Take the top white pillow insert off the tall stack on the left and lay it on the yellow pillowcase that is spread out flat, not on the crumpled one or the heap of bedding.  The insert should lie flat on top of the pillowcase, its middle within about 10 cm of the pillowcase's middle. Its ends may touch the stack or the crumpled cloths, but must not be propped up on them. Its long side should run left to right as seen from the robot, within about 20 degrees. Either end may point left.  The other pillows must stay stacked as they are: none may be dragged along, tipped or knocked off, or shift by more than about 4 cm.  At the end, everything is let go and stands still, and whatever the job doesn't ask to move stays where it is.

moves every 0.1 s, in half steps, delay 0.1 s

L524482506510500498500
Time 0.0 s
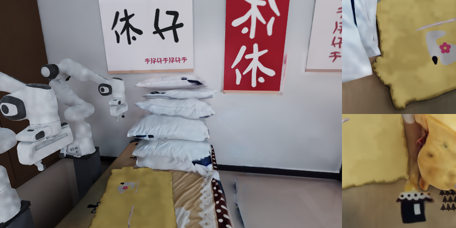C515 R388584392500600498486498401079e274499409 L407585544500600500484500401078e294499562

L548462513521500495500
L575442519532498496500
L581440519536498497500
L586434524538498495500
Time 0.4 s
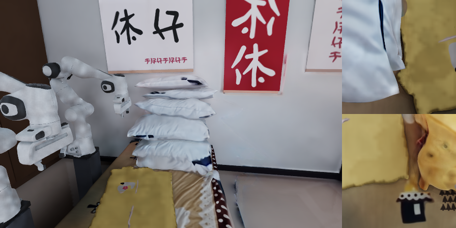C515 R388584392500600498486498401078e274499409 L417577547503599516484516403078e300496558

L584434523538498495500
L584432523538498495500
L588434522538500495500
L588434522538500495500
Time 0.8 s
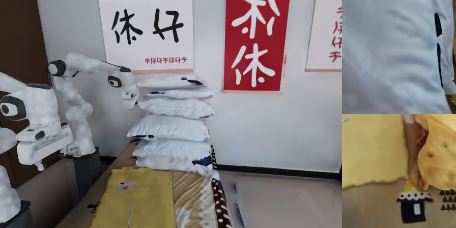C515 R388584392500600498486498401078e274499409 L435563552508590542486543411078e315493553

L586434522538498495500
L585432520538498495500
L585432520538498495500
L588432522538498495500
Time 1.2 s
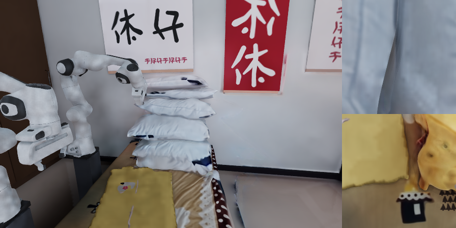C515 R388584392500600498486498401078e274499409 L455547557511573568489569428078e333493551

L587432520538498495500
L587434518538498495500
L585432518538498495500
L587432520538498495500
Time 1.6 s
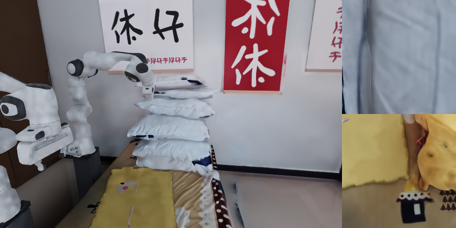C515 R388584392500600498486498401078e274499409 L470535562513554583492584447078e349495551

L587430520538498495500
L582436517536498495500
L576438516532498496500
L563450511526498496500
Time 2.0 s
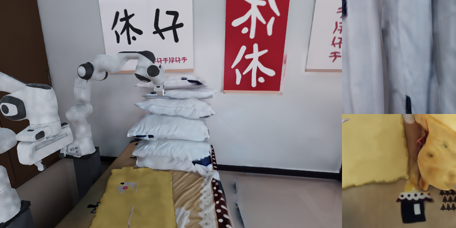C515 R388584392500600498486498401078e274499409 L487521566514529595496596471078e365502551

L550460510522500497500
L526482504510500500500
L506494501
hold
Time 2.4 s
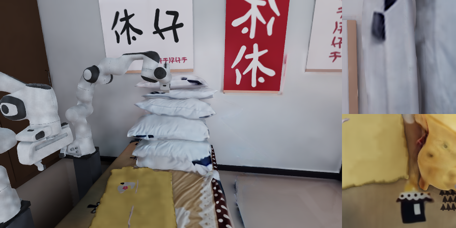C515 R388584392500600498486498401078e274499409 L495514568514517597498598483078e373507549

hold
hold
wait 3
L505508530
L508514558
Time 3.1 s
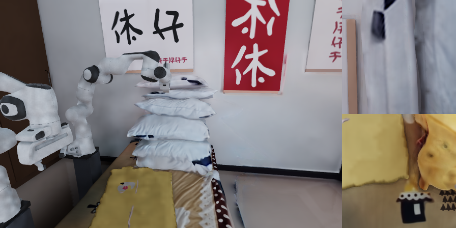C515 R388584392500600498486498401078e274499409 L495514568514518597497598483078e373507549

L508512550
L505508544
L505510544
L507516564
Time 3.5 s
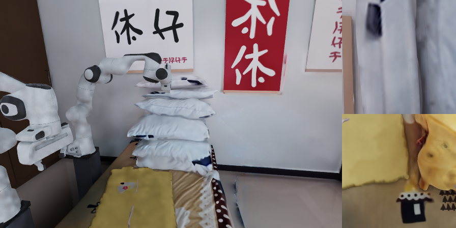C515 R388584392500600498486498401078e274499409 L497517578514518597497598483078e373506552

L511516569
L506512560
L505510554
L509514564
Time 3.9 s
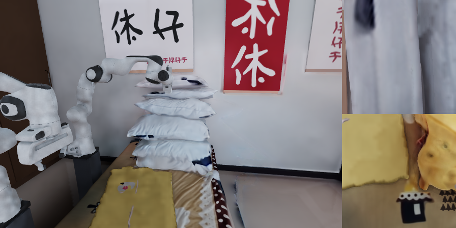C515 R388584392500600498486498401078e274499409 L498520592513518597497598482078e372506556

L509514564
L510512559
L511512561
L511512563
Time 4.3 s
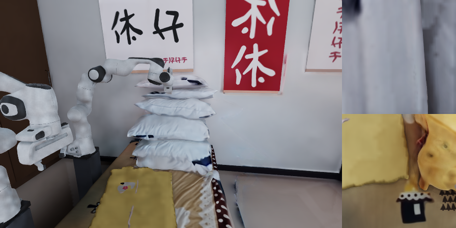C515 R388584392500600498486498401078e274499409 L500523605514518597497598482078e373506560

L511512561
L511510555
L512508549
L509506547
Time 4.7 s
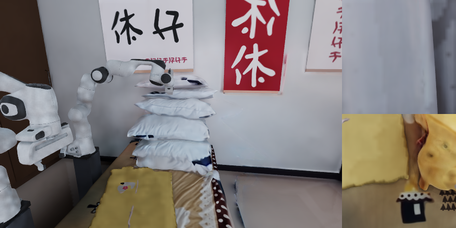C515 R388584392500600498486498401078e274499409 L501525617514518597497598482078e374508563

L509508545
L508504531
L507502521
L505500511502502500460
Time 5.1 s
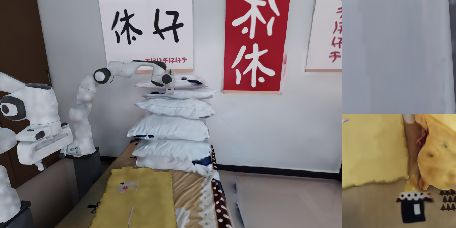C515 R388584392500600498486498401078e274499409 L503527626514518597497598482078e376509566

L503500505502502500460
L502500501502500500460
L500500502500500500460
L500498502500500500479
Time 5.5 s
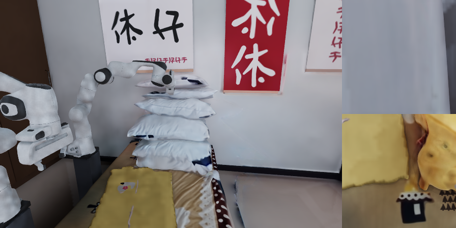C515 R388584392500600498486498401078e274499409 L503527626514517597497598483019e376509566

L500496502500500500482
L500498502500500500484
L500498502500500500484
L500500502500500500484
L500488502
L500478500
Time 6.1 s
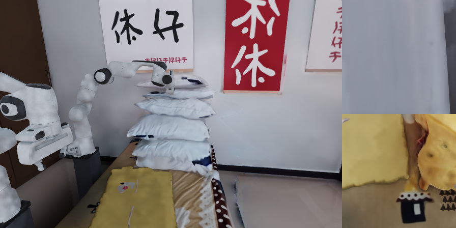C515 R388584392500600498486498401078e274499409 L503526626514517597497598483016e376509566

L499460496
L498452492
L496446484
L496444476
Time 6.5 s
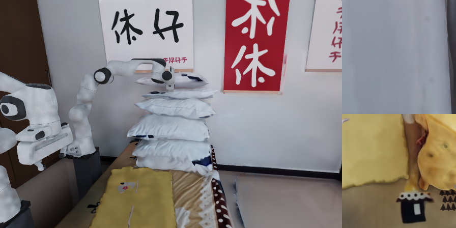C515 R388584392500600498486498401078e274499409 L503519626514518597497598482016e376509566

L494446468
L495448462
L495458462
L493466465
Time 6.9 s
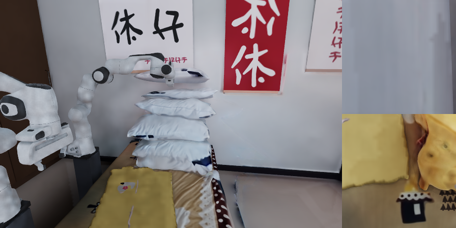C515 R388584392500600498486498401078e274499409 L502509620514518597497598483016e375508564

L495482479
L498490492
hold
hold
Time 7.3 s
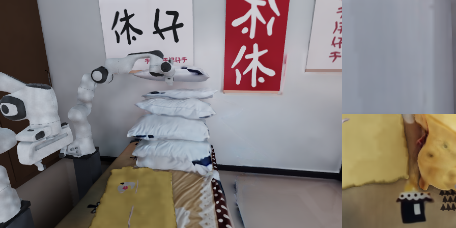C515 R388584392500600498486498401078e274499409 L502506617514518597497598482016e375508562

L501496496
L499496496
L499498496
hold
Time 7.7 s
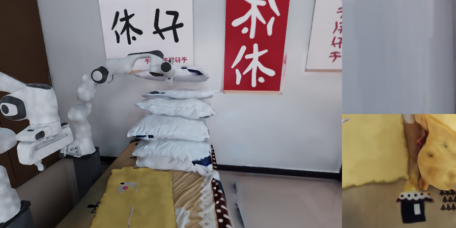C515 R388584392500600498486498401078e274499409 L502506617514518597497598482016e375508562

hold
L493496471502502500490
L486494442502504500490
L483494432
L481498439500506500490
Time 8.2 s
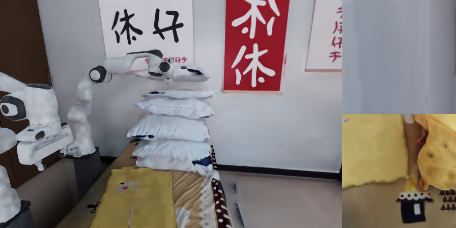C515 R388584392500600498486498401078e274499409 L500504609516517597497599483017e372506560

L484502444500508500490
L480500437500510500490
L477496430500508500490
L478500433498510500490
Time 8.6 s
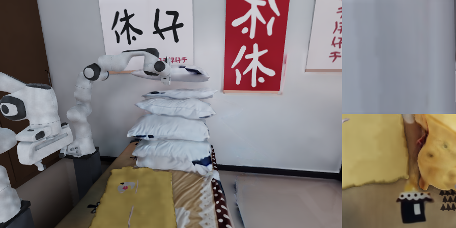C515 R388584392500600498486498401078e274499409 L497504596522517596496599484017e366502557

L479502437498510500490
L478502435498512499490
L478502433500514498490
L476504434500514500490
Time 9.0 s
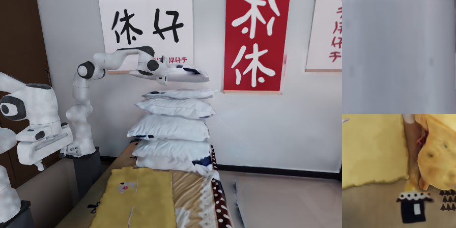C515 R388584392500600498486498401078e274499409 L492503580531517594494598484017e358498554

L474502436500514500490
L476502436498516500490
L476504436498516500490
L474506436500516500490
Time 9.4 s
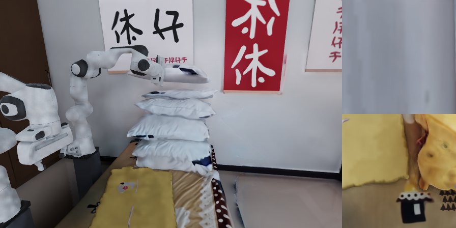C515 R388584392500600498486498401078e274499409 L488503568540518590492598484017e351496552

L474506434500516500490
L474506434498518499490
L472504437498518499490
L472506437500520500490
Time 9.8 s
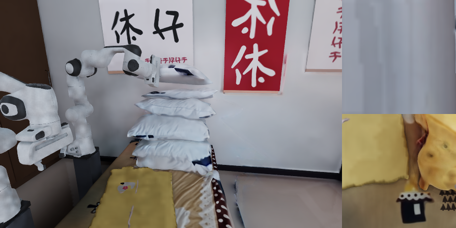C515 R388584392500600498486498401078e274499409 L482504552552518583490598485017e343494551

L472508437500518500490
L472508437498518500490
L474506436498520500490
L474508436498520500490
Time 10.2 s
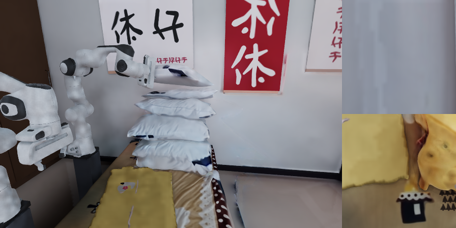C515 R388584392500600498486498401078e274499409 L477505540562518576488598486017e336493550

L472508437500518500490
L472510437498518500490
L474508434498520500490
L472510437498520500490
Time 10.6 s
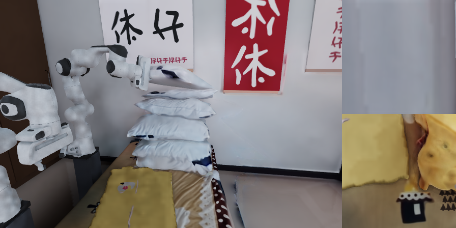C515 R388584392500600498486498401078e274499409 L471507525574519565486598488017e330492550

L474510436500518500490
L474512436500518500490
L474512436498518500490
L474512436498520500490
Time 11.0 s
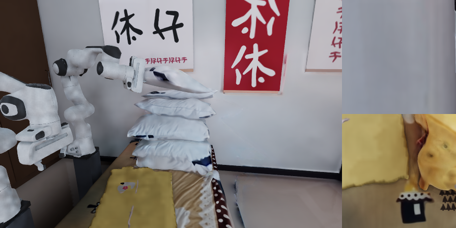C515 R388584392500600498486498401078e274499409 L466510511582519554484598490017e326492550

L475512438498518500490
L477514438498518500490
L477516438500518500490
L477518438500518500490
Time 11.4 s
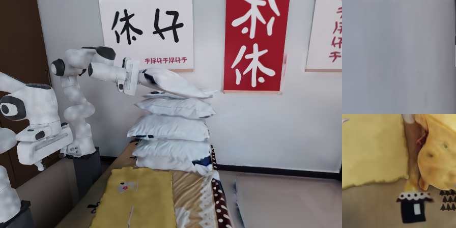C515 R388584392500600498486498401078e274499409 L462512499588520544482598492017e323492550

L475518438498518499490
L477520438498518499490
L477520440500518500490
L478526442500516500490
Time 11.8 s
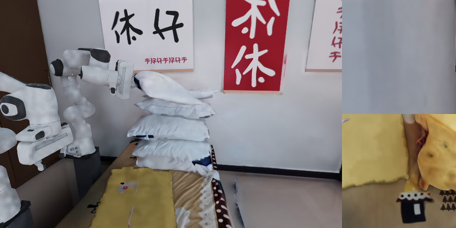C515 R388584392500600498486498401078e274499409 L456517484593520530480598495017e323492550

L479528439498516500490
L479530441498516499490
L480534443498516500490
L481538447498514500490
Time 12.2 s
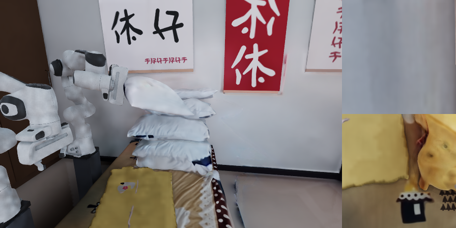C515 R388584392500600498486498401078e274499409 L451524472596521518479598497017e324492548

L481542449498514500490
L484548452500512498490
L484552459500512498490
L485554463498510500490
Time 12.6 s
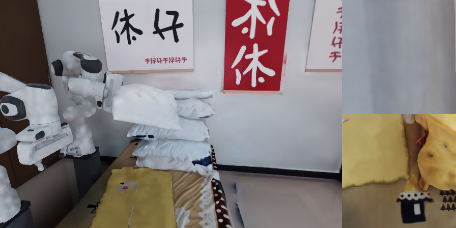C515 R388584392500600498486498401078e274499409 L448532463597521509479598499017e326493547

L486558468498508500490
L489560474498506500490
L490564478498506499490
L489564482
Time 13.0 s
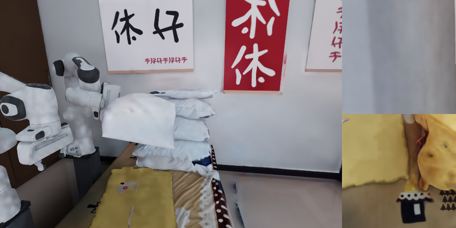C515 R388584392500600498486498401078e274499409 L445546457597522503478598500017e331493545

L490562486500502498490
L491566490500502500490
L494566491
L495566495
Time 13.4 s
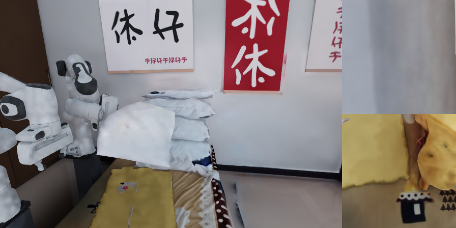C515 R388584392500600498486498401078e274499409 L443561454597523500477597501017e338494541

L495566495498500500490
L493568496
L496566501
L496566501
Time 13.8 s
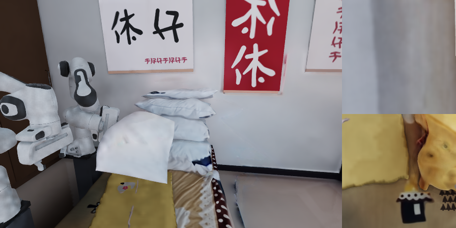C515 R388584392500600498486498401078e274499409 L442574453597524500476597501017e344496539

L494568499
L494566499498498500490
L494566501
L494566501499500502490
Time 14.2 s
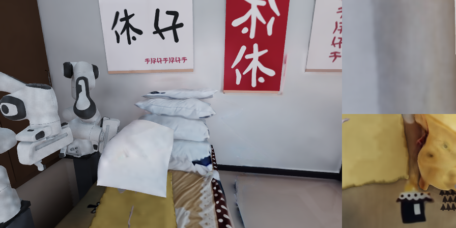C515 R388584392500600498486498401078e274499409 L440589454597524500476597501017e352499535

L492568502
L491566504
L488564503
L486566503498498500490
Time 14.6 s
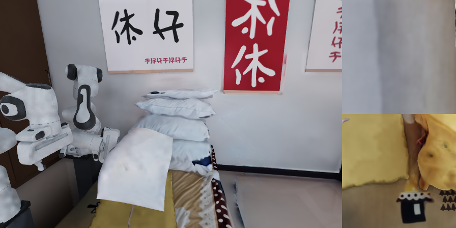C515 R388584392500600498486498401078e274499409 L438605454597526499474597501017e360504530

L487566505
L483564508
L480562509500500500490
L476562512
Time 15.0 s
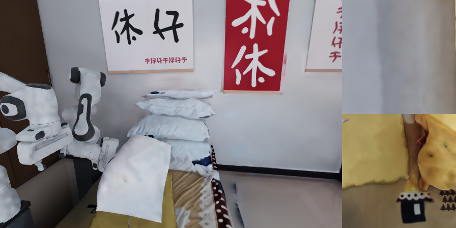C515 R388584392500600498486498401078e274499409 L435618456596527500473596501017e366509526

L475560514
L473560515498498500490
L470560513
L475560514
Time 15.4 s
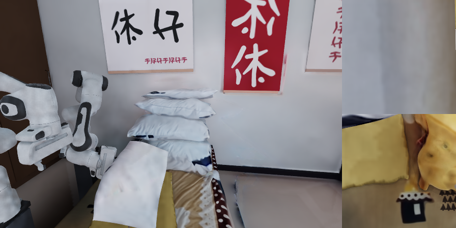C515 R388584392500600498486498401078e274499409 L430631458596528499472596501017e371515521

L477562514
L477564514
L482562509
L485564508
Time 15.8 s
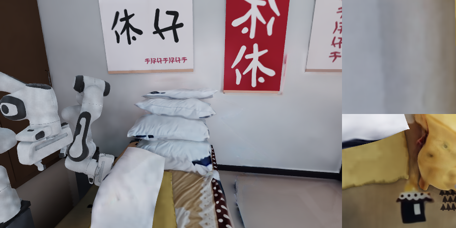C515 R388584392500600498486498401078e274499409 L425645461596528499472596501017e376523516

L487566507
L489566507
L495556503
L499546502
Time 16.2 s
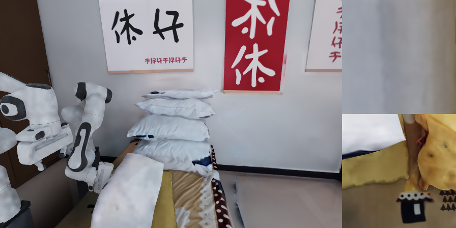C515 R388584392500600498486498401078e274499409 L422658462596528499472596501017e380533510

L499536502
L497524503
L496520501
L498520500
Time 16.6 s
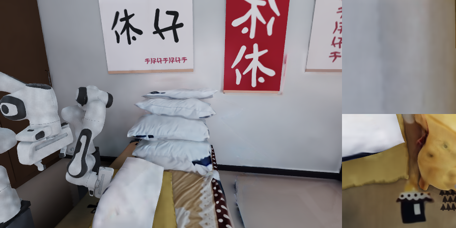C515 R388584392500600498486498401078e274499409 L422665463596528499472596500017e382540507

L500522502
L500520502
L499518502
L499516502
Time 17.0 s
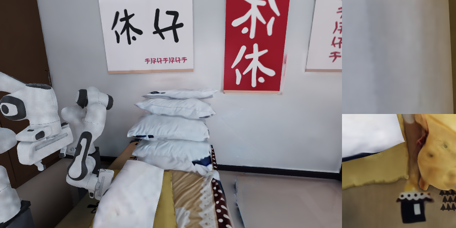C515 R388584392500600498486498401078e274499409 L422669463596528499472596500016e382543506

L499518502
L500514502
L500508502
hold
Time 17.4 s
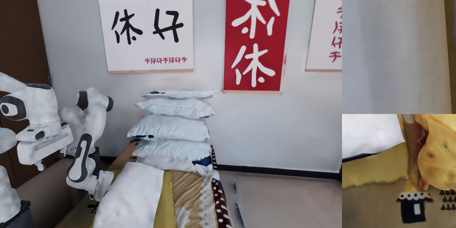C515 R388584392500600498486498401078e274499409 L422671463596527499473596500016e383545505

L499502504
hold
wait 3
L499502502500498502540
L498504500500500502540
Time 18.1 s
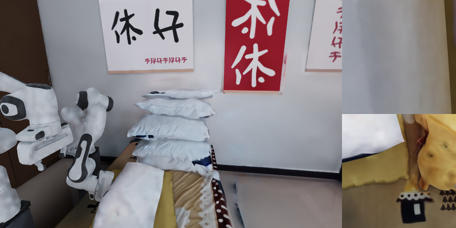C515 R388584392500600498486498401078e274499409 L422671463596528500472596501018e383545505

L498508499499500506540
L498510499498500509537
L496512499499500513519
L493510498499500513510
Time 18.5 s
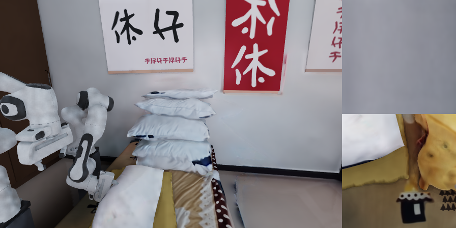C515 R388584392500600498486498401078e274499409 L421673463595532501468595501074e383545506

L485508497499500515500
L479504497499500515500
L468500497499500513500
L462498497498502511500
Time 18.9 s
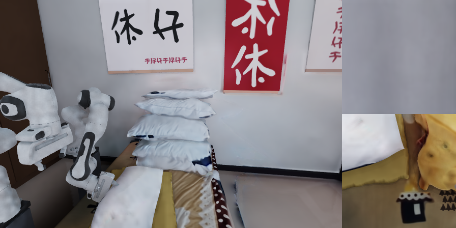C515 R388584392500600498486498401078e274499409 L417676463590543501457590501077e384543508

L452494497498502507500
L448488498
L448472498
L448462498
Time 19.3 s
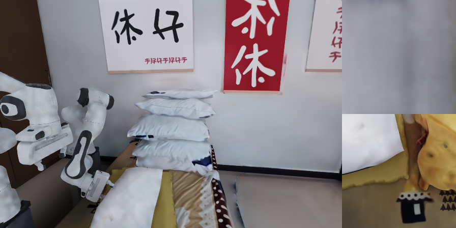C515 R388584392500600498486498401078e274499409 L408674463589546500454589501077e382540508

L457444500
L466432502
L478430501
L484436500
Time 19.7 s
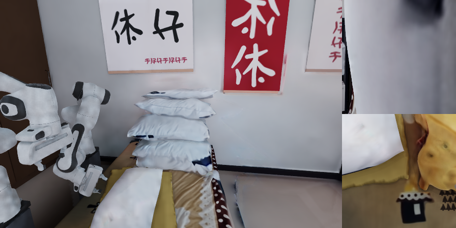C515 R388584392500600498486498401078e274499409 L400661463589545500455589501077e376531509

L494466501
L498490500
L500506500
L500504498
